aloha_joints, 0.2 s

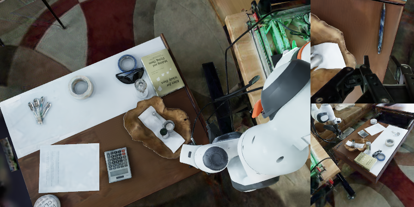R joints 35 51 1 -131 30 182 -16, 377 222 152, -1 -1 -100, -35 94 0, 37. Camera 548 186 1271, -4 -20 -98, -98 21 0
[0.610, 0.885, 0.019, -2.294, 0.523, 3.183, -0.271, 0.42]

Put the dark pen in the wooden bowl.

[0.600, 0.909, 0.027, -2.268, 0.533, 3.200, -0.263, 0.43]
